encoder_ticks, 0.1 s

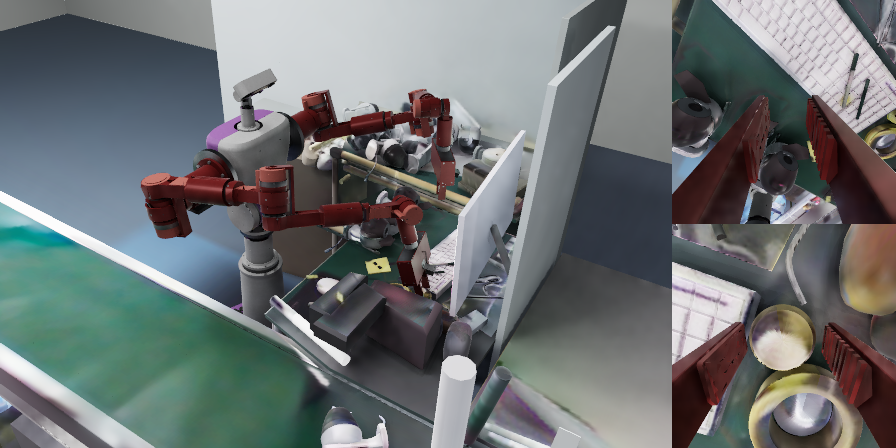R joints 9 100 -15 -42 97 72 40, 653 -13 44, 29 6 -96, 22 -98 1, 52. L joints -18 69 -6 -74 -100 107 -92, 562 260 213, 4 3 -100, 59 -81 0, 24. Camera 1208 -1304 1229, -46 69 -56, 83 56 0
2150,3188,1878,1568,3151,2871,2502,52,1841,2829,1974,1203,907,3268,1005,24

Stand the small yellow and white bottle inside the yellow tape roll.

2150,3188,1878,1568,3151,2871,2502,22,1843,2830,1974,1204,906,3266,1006,25
